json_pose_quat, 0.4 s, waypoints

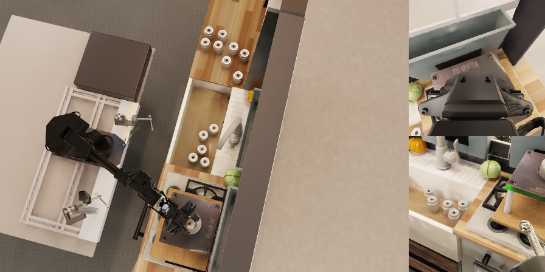R 364 -152 203, 60 -26 -75, -40 -92 0, 34. Camera 399 -114 1241, -5 20 -98, 97 24 0
{"arm": {"position": [0.364, -0.152, 0.203], "rotation": [0.071, 0.917, -0.190, 0.343], "gripper": 0.034}}

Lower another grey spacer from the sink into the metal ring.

{"arm": {"position": [0.362, -0.149, 0.184], "rotation": [0.065, 0.923, -0.191, 0.327], "gripper": 0.000}}
